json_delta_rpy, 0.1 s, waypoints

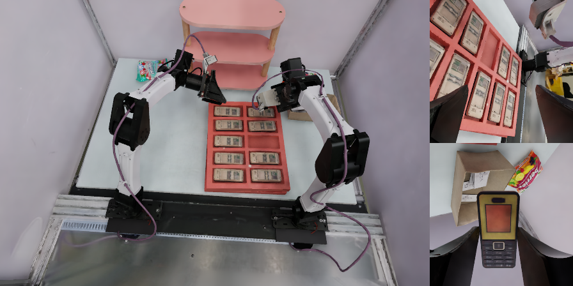R 433 -270 203, 53 -10 -84, 81 36 46, 49. L 391 10 198, -7 -96 -26, -52 -19 83, 86. Camera -199 10 946, 47 1 -88, 6 -100 2

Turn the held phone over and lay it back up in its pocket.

{"right": {"position": {"x": 0.8, "y": 21.2, "z": 10.8}, "rotation": {"roll": 7.3, "pitch": -8.4, "yaw": 6.7}, "grip": 0.06}, "left": {"position": {"x": -14.0, "y": -4.9, "z": 27.1}, "rotation": {"roll": -4.8, "pitch": 8.9, "yaw": 1.3}}}
